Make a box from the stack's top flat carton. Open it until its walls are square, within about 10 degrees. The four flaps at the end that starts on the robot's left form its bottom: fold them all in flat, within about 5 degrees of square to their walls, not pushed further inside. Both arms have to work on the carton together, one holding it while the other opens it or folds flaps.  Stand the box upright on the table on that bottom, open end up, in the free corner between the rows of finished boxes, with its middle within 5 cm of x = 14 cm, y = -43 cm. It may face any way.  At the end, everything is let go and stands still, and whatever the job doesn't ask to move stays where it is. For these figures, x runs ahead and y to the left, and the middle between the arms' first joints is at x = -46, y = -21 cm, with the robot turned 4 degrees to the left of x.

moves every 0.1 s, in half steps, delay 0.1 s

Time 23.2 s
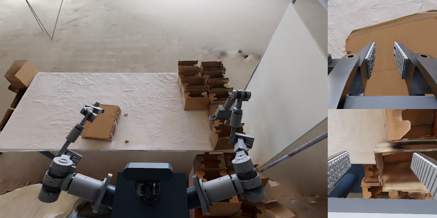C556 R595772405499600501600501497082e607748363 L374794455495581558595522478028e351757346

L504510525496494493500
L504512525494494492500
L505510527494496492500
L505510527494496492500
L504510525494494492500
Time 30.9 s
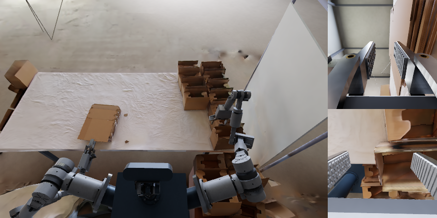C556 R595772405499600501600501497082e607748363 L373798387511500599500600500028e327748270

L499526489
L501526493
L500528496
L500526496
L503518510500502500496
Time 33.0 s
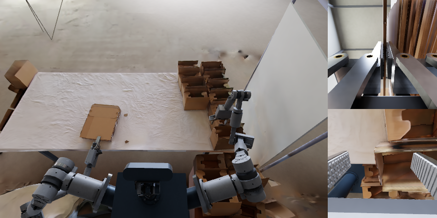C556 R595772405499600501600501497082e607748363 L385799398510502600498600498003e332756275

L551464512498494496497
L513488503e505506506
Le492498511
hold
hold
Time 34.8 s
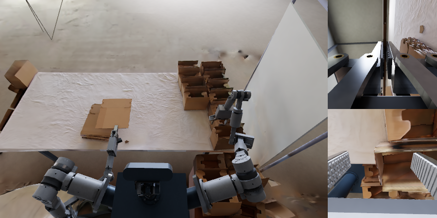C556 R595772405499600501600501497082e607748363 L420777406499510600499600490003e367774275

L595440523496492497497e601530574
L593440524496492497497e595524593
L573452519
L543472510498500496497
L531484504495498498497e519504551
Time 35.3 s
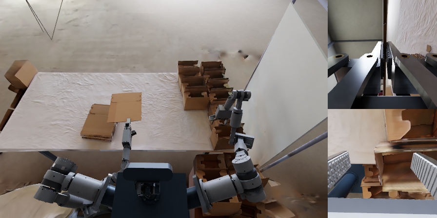C556 R595772405499600501600501497082e607748363 L441765412493514599500599486003e392781291

L526486507e511502566
L531478509500500500497
L516488505
L518492504487500497497e514498558
L523494506477502498497e521492599
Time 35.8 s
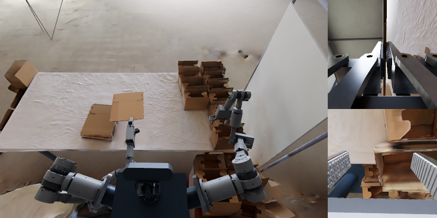C556 R595772405499600501600501497082e607748363 L445764413490522597502598478003e398780303

L529480508481504498497
L528484506479502497497
L528490506471500497497e542464627
L534484510469502496497e543450637
L530482511470502498497
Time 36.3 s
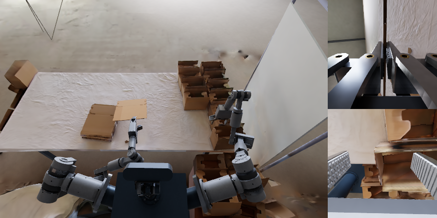C556 R595772405499600501600501497082e607748363 L452762413492544590503590456003e406775326

L528484511470502498497
L527488509469502496497e538438593
L524488508469500496497e532436585
L522488509469500496497
L521488505469502496497
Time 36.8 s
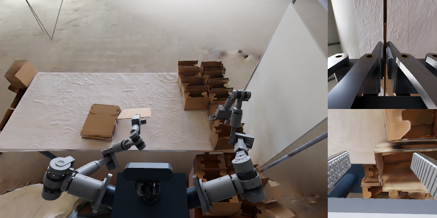C556 R595772405499600501600501497082e607748363 L458761415495572569505570428003e417758352

L516488501469500496497e525442554
L512486496468504498497e518440554
L511484495469508500497
L505484493469506500497
L503486487468506498497e502446544
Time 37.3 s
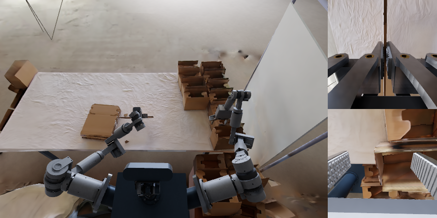C556 R595772405499600501600501497082e607748363 L461759413497588547502547412003e423745363

L503484485468508498497e492444547
L496482488469508500497
L499484485469508500497
L498484483469506500497
L498484483467506501497e483446538
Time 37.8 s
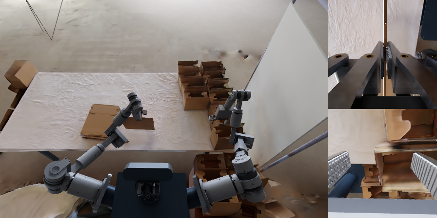C556 R595772405499600501600501497082e607748363 L462756408500598517495517402003e425733371

L501486484466508499497e475442540
L494488496482504500497
L498494501
hold
hold
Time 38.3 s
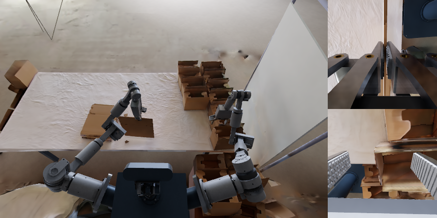C556 R595772405499600501600501497082e607748363 L461754406501600499491499400003e422724377

hold
L500502500
L500504500
L500506500
L500506500e477494512
L500506500e471490515
L495504503
L498504501
L500506500
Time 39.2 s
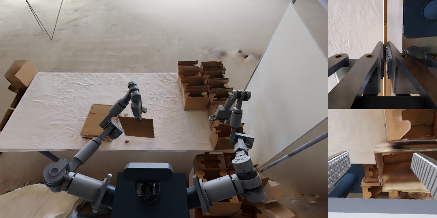C556 R595772405499600501600501497082e607748363 L462755406501600500490500400003e418723379

L500506500e481494507
L500506500e476492510
L495504503
L498504501
L500506500
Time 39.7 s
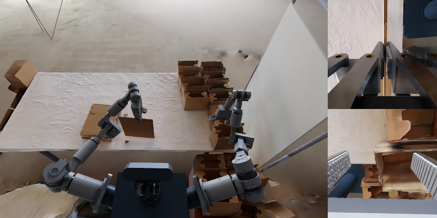C556 R595772405499600501600501497082e607748363 L462756406501600500490500400003e416723380

L500506500e483494506
L500506500e479492508
L495504503
L498504501
L500504500
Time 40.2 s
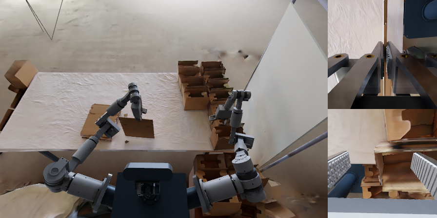C556 R595772405499600501600501497082e607748363 L462758406501600500490500400003e413722381

L500506500
L500506500e483492506
L500506500e481490507
L495504503
L498504501
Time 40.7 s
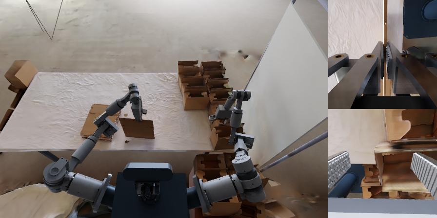C556 R595772405499600501600501497082e607748363 L462759406501600499490499400003e411721381

L500506500
L500506500
L500506500e487494505
L500500500
L500500500
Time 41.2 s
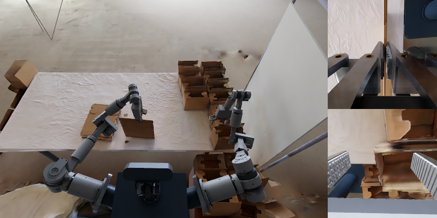C556 R595772405499600501600501497082e607748363 L462760406501600500490500400003e409721382

hold
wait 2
R481488503502488508460
R464478505502478517460
R460474505503474519460
R459472503505474518475
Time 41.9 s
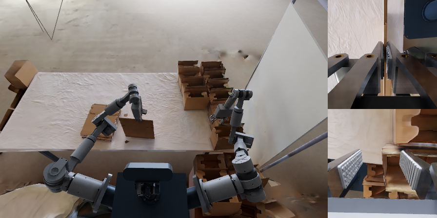C556 R591769406492600503599508507046e606747364 L462760406501600500490500400003e409720382

R458472506506474517495
R458472506506474517500e505488509
R459474503507476519500e508488507
R462474504507476519500
R460474505509476518500
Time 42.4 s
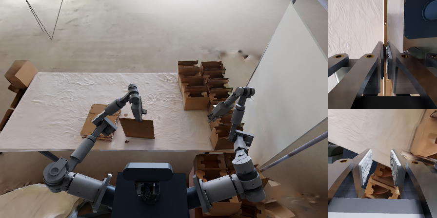C556 R579761406473596503591525534027e605744367 L462760406501600500490500400003e409720382

R460472505511476517500
R460472505511474517500
R458474506511476517500e506494504
R457474504511476517500e509496500
R461474502513476516500
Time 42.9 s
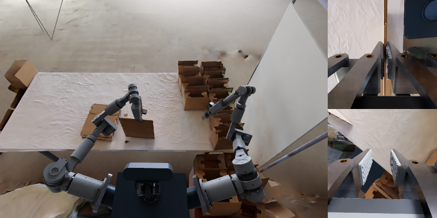C556 R567754408456590505575534557027e603743368 L462760406501600500490500400003e409720382

R479486502507488510500
R494496501
hold
hold
R496502502501498502500e502502499
R487506505505492502500e502506495
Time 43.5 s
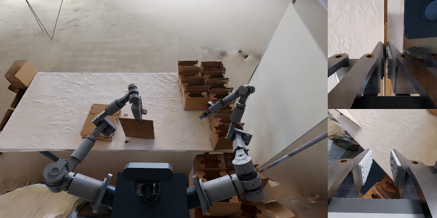C556 R564752408452588505570535563027e603743368 L462760406501600500490500400003e409720382

R473512509511484504500e503510492
R458518510514476506500e504516487
R442524509516470510500e507520483
R429528507520464512500e507524478
R417530500522462516500e510528475
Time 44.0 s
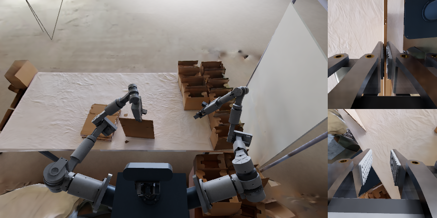C556 R551756412444582506550528582027e605747364 L462760406501600500490500400003e409720382

R403530491522460520500e510530470
R396528481522460525500e512532467
R392526472522462529500e512534462
R389522462522464534500e513534460
R390518455519468537500e514534457
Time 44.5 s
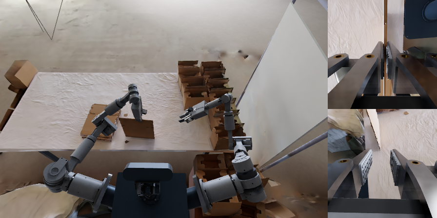C556 R522762407423564499510514598027e608755356 L462760406501600500490500400003e409720382

R396514454516476537500e514532457
R405512454513482538500e516530456
R415510456510488537500e516528456
R426512464507496535500e516526456
R437514469505502531500e514524457
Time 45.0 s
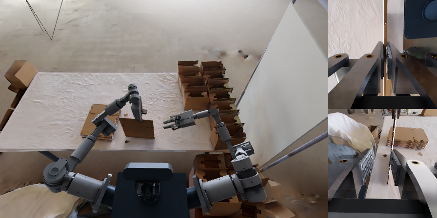C556 R497763397406533494493500600027e611762345 L462760406501600500490500400003e409720382

R450520476503506528500e512522458
R461524484500510522500e512518462
R469530491497512517500e511514465
R477534494496512513500e510512470
R485534497496512509500e509510473
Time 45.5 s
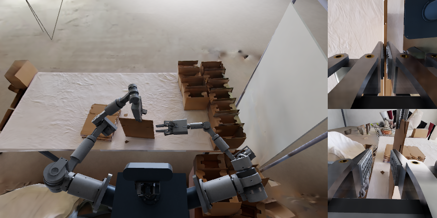C556 R487769394401513504503498600027e614766336 L462760406501600500490500400003e409720382

R489532496496510506500e506508477
R494524496497508504500e505506484
R497516499e504504489
R499506498e501502497
hold
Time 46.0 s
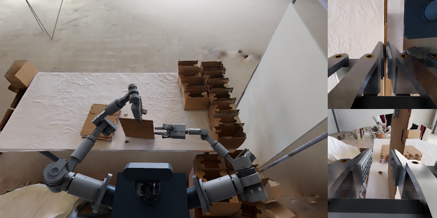C556 R485774394401510509509500600027e615768332 L462760406501600500490500400003e409720382

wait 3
R489500501
R480500501
R476498501
R476498501
R479498504
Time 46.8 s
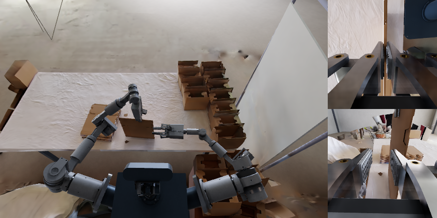C556 R481774394401510509509500600027e613768333 L462760406501600500490500400003e409720382

R483498506
R492498515
R497500521
R501500524
R501498524
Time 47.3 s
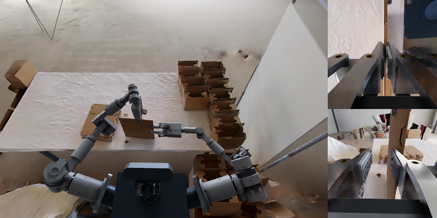C556 R479775397401511509509501600027e610768336 L462760406501600500490500400003e409720382

R502502521
R501504520
R501512511
R500518504
R499522503
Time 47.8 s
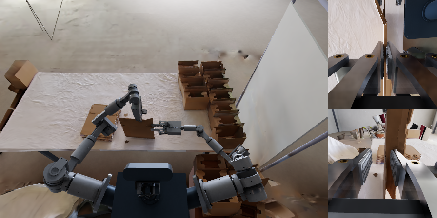C556 R479777402401511509509500600027e607768338 L462760406501600500491500400003e409720382

R500524500
R500526500
R498528501
R498528501
R498528501
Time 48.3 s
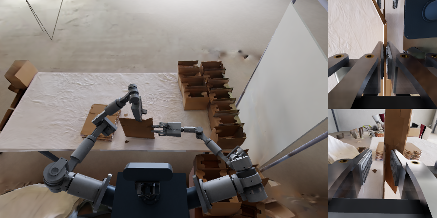C556 R479784402401511509509500600027e604769336 L462760406501600500491500400003e409720382

R498526501
R498522501
R500520500
R500518500
R498516501
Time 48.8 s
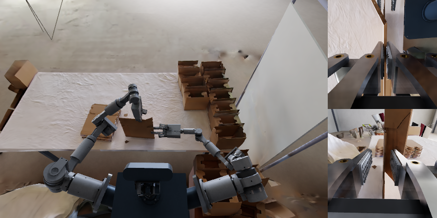C556 R479790402401511509509500600027e601770335 L462760406501600500491500400003e409720382

R498512501
R498510501500500500491
R495510503500500500491
R494510501500500500492
R494508501
